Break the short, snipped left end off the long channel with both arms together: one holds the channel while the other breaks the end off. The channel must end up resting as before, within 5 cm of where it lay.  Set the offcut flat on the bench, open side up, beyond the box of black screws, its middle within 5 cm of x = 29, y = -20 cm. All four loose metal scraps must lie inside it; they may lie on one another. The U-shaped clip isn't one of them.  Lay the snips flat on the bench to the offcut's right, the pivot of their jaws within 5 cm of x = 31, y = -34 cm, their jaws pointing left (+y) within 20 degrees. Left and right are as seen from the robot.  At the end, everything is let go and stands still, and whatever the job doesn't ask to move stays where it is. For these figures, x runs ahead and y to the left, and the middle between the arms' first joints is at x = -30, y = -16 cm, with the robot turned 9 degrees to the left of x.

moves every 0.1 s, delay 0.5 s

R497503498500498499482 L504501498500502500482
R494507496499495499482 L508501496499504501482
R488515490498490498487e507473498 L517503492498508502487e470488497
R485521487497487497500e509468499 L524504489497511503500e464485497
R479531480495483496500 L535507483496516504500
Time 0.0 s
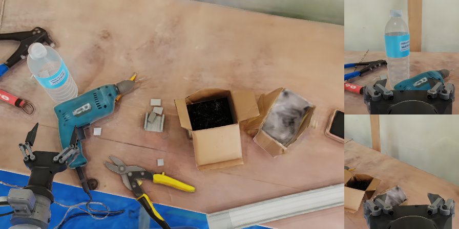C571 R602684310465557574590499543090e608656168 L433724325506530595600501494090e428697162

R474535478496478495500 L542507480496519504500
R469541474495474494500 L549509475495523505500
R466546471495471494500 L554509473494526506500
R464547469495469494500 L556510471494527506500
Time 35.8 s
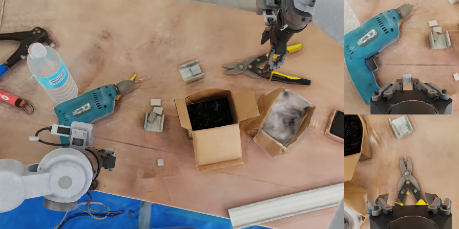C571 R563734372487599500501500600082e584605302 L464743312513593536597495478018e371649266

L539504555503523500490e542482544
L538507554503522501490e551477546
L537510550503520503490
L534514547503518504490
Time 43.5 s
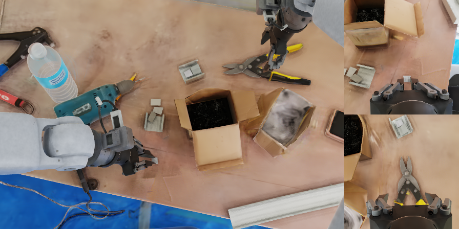C571 R563734372487599500501500600082e584605302 L492745306550587506514499401015e386623284

L514491570e525511520
L519498569e530519522
L523502567
L527507561501499501500
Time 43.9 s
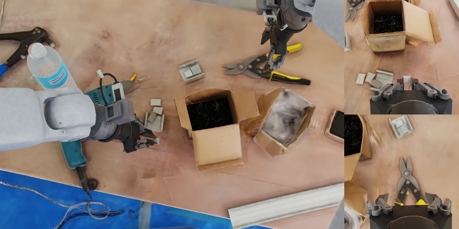C571 R563734372487599500501500600082e584605302 L493741320551586505514497401015e390621287

L500500500500500500500
L500500500500500500500
L500502503
L509500511
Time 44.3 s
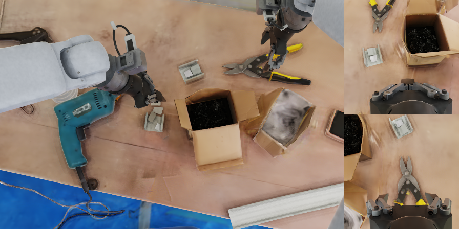C571 R563734372487599500501500600082e584605302 L500738345551586504513497401000e400623294

L500499503
hold
hold
hold
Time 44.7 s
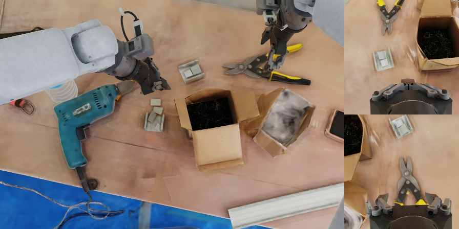C571 R563734372487599500501500600082e584605302 L503740353550586504513497401000e406625298

L498500496500503501526
L496500491501505502526
L490502483501511504521
L486503474501516505506
L481505468502520507500
L479506462502523508500
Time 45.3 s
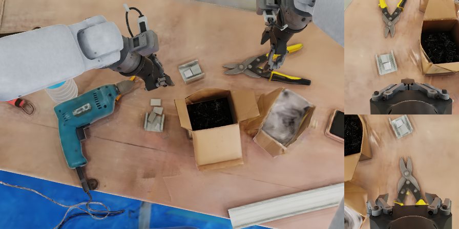C571 R563734372487599500501500600082e584605302 L504740354550586504512498401002e409626299

L480507465501521508500e498492498
L484507470501519507500e498496498
L491504479500513503500
L494503485500508502500
